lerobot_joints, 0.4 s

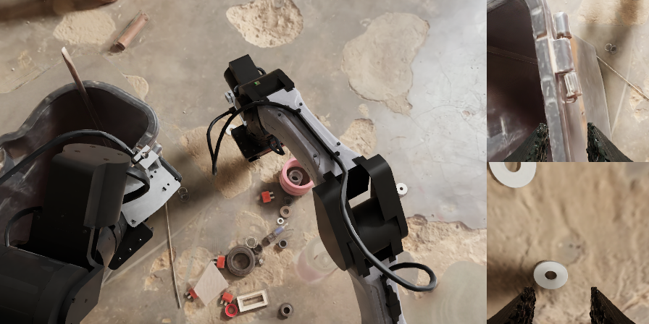R joints 16 132 106 -64 0 -1, 427 -106 31, 0 0 -100, 28 -96 0, 39. L joints -27 82 103 -82 -12 34, 293 123 328, 52 -3 -85, -73 -54 -43, 28. Camera 130 -11 877, 31 -6 -95, -20 -98 0
{"right_j1.pos": 16.2, "right_j2.pos": 132.3, "right_j3.pos": 106.3, "right_j4.pos": -63.6, "right_j5.pos": 0.1, "right_j6.pos": -0.5, "right_grip.pos": 42, "left_j1.pos": -27.2, "left_j2.pos": 82.5, "left_j3.pos": 103.2, "left_j4.pos": -81.6, "left_j5.pos": -12.3, "left_j6.pos": 33.6, "left_grip.pos": 30}

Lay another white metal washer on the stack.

{"right_j1.pos": 17.2, "right_j2.pos": 133.6, "right_j3.pos": 105.2, "right_j4.pos": -61.0, "right_j5.pos": 0.0, "right_j6.pos": -0.4, "right_grip.pos": 43, "left_j1.pos": -27.2, "left_j2.pos": 82.5, "left_j3.pos": 103.2, "left_j4.pos": -81.6, "left_j5.pos": -12.3, "left_j6.pos": 33.6, "left_grip.pos": 30}
